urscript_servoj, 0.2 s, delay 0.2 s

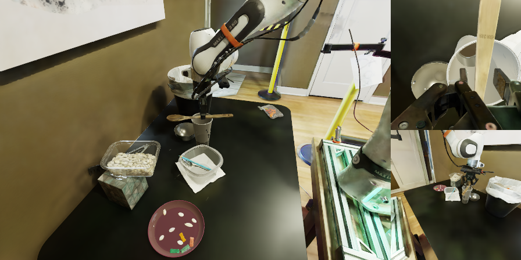R joints -1 27 -11 -111 7 137 -42, 608 -113 188, -1 1 -100, -43 90 1, 40. Camera 344 561 650, 33 -73 -60, -92 -39 -4
servoj([-0.0089, 0.4636, -0.1894, -1.9417, 0.1258, 2.3835, -0.7300])
rq_move(141)

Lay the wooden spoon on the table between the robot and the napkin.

servoj([0.0011, 0.4695, -0.1889, -1.9585, 0.1311, 2.4209, -0.7085])
rq_move(152)
